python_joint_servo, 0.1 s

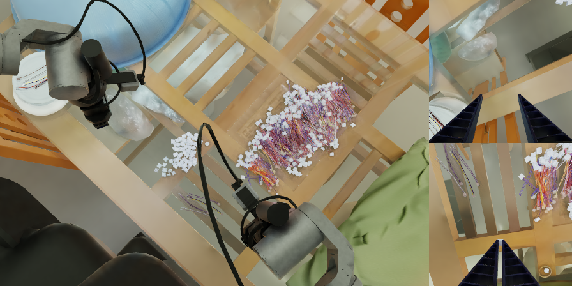R joints -62 -46 67 -117 -62 79 -89, 292 -68 82, 4 20 -98, 99 -16 1, 8. L joints -30 100 -53 -120 81 58 81, 230 396 96, -1 0 -100, -47 -88 0, 58. Camera 200 -2 996, 17 15 -97, 67 -74 0
right.servo_j([-1.076, -0.807, 1.165, -2.040, -1.083, 1.387, -1.546])
right.gripper.move(0.008)
left.servo_j([-0.524, 1.742, -0.934, -2.097, 1.411, 1.005, 1.407])
left.gripper.move(0.058)

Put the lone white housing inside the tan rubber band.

right.servo_j([-1.055, -0.844, 1.141, -2.024, -1.100, 1.373, -1.596])
right.gripper.move(0.000)
left.servo_j([-0.575, 1.657, -0.926, -2.163, 1.325, 1.098, 1.329])
